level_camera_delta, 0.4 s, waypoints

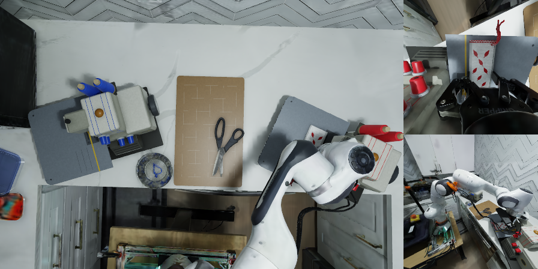R 371 1047 -43, -2 100 -2, -91 -1 42, 65. Camera 1147, 0 100 3, 100 0 0

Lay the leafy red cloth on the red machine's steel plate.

R500503499503501498460
